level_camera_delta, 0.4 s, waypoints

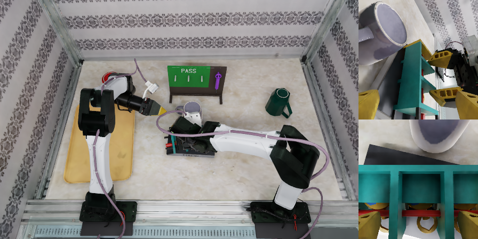R 22 875 437, -10 86 50, 99 2 16, 73. L -89 843 538, 94 24 -23, 9 -85 -51, 73. Camera 963, -3 86 51, 100 3 0

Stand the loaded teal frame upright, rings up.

R499507505499500497500 L500500500500500500501
